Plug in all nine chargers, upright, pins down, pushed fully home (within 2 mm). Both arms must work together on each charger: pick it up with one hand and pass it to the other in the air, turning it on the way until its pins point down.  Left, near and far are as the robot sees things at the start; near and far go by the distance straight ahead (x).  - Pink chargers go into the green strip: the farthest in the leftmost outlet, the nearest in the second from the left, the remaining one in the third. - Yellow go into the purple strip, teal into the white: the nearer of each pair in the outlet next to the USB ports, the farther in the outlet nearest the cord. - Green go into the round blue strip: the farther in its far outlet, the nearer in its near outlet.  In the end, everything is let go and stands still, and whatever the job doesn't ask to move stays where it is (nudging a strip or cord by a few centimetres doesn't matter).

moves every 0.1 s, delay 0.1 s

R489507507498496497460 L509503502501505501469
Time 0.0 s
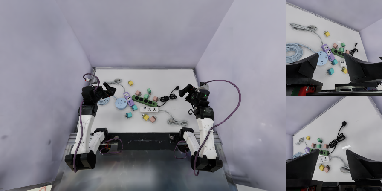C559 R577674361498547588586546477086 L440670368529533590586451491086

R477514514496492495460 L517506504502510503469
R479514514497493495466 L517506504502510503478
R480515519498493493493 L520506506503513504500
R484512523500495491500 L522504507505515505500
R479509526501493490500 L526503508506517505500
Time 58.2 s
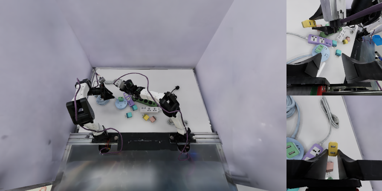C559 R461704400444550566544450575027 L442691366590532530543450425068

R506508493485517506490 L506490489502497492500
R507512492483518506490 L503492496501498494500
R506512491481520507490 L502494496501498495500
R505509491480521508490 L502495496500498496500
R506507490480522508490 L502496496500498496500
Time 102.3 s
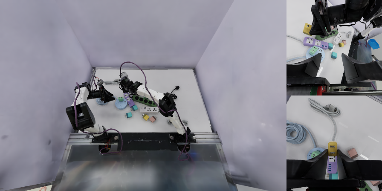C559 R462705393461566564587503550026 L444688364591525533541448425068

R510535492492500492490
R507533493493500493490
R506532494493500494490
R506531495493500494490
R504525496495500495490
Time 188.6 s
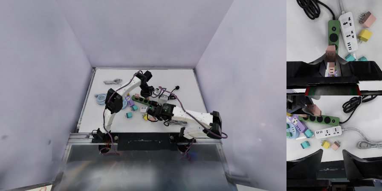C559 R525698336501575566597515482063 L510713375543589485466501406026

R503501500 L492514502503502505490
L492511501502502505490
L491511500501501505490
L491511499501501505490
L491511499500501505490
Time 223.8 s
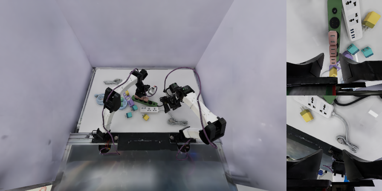C559 R550698338476597509590518541063 L499710380536592487464501407052

R490504500502498499495 L478465485498491500500
R480508500503495499495 L470464481499487498500
R474511500504494499500 L466461480501485497500
R468516503506494499500 L464457482504482494500
R465520504507494499500 L466460485506481493500
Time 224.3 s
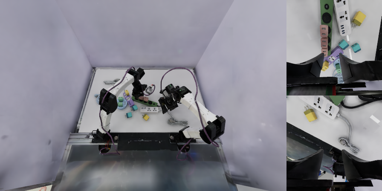C559 R543699337475596510586517548059 L489701373536593487475496403052

R464522504507494498500 L468471485505482493500
R462524504507493498500 L470474486505481493500
R462524506508494498500 L471476487506481493500
R463523506509494499500 L472476488506482493500
R462523506509494499500 L472475488506482493500
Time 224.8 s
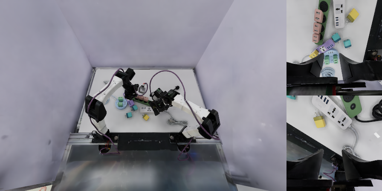C559 R527705336476596513579512561059 L476694365540591497495499400052

R461523507509493499500 L471476489506482493500
R461522507509493499500 L473479488505483493500
R462520508509493500500 L475482489504485494500
R463515510510494501500 L480483491504487494500
R466510511510495503500 L485486493504489495500
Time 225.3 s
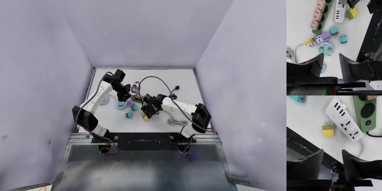C559 R514715335478596515571505570059 L466688359544590509514503401052

R469507511510496503500 L488488494503491495500
R479503510508498503500 L493490497503493496500
R485504510506500503500 L496492500503495496500
R489506510505501502500 L498494501503497497500
R491508509505501502500 L498495501503498497500
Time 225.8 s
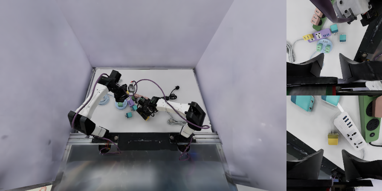C559 R507718336475595519568502574059 L463687357544589512520503402052

R493510507504500501500 L499494502503498497500
R494511505504500501500 L499493502503498497500
R496512504503500501500 L500493502503498497500
R498515503 L501495501502499497500
R500515502 L502498501
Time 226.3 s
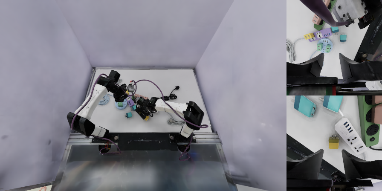C559 R504720338473594521567502574059 L462685358545588515522505403052

R502512501
R502509501
R503508501
R503508501
R503508501
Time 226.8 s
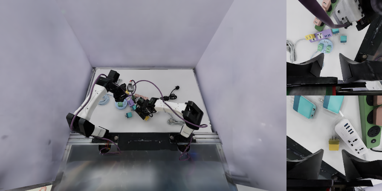C559 R504721338473594522567502574059 L463685358547587515522505403052

R503506500
R501504501
R501502501
hold
hold
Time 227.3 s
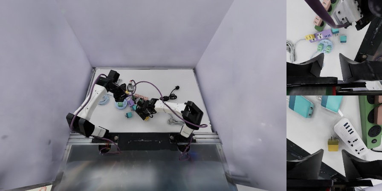C559 R504723338474594523568501574059 L463685358547587515522505403052

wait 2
R500504499 L499501500
R499508499 L500501500
R499512499
R498514499
R497513500
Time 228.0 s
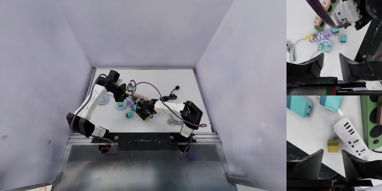C559 R505726338475594522568500574059 L463685358547587515522504403052

R497512501
R496511501
R497511501
R497511501
R497511501
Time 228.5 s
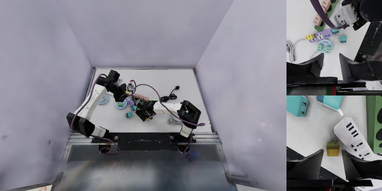C559 R505731337475594522568500574059 L463685358547587515522504403052

R497507501
R496503501
R497500501
R497499501
hold
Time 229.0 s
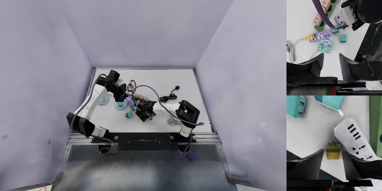C559 R504733338475594523568500574059 L463685358547587515522504403052

hold
R499500500500500500460
R499499500500500500460
R499499500500500500460
R499499500500500500460
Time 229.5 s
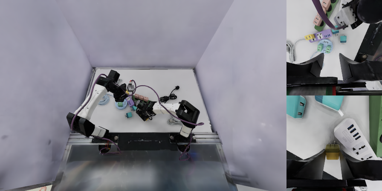C559 R504733338475594523568500574041 L463685358547587515522504403052

R499499500500500500460
R499499500500500500460
R499491500 L503499498500495498500
R499482500 L507498496500490496500
R500467500 L510498495500484494500
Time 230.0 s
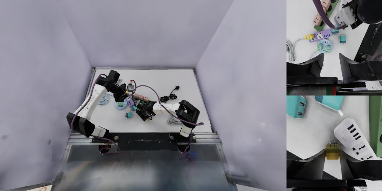C559 R505733337475594523568500574041 L463685358547587514526502403052

R499453502500501501490 L511496496501481493500
R500450502 L510493499503481493500
R501446502495507503490 L510493501504478493500
R503446502490513503490 L511494502503475492500
R503456502484517503490 L512495501503472491500
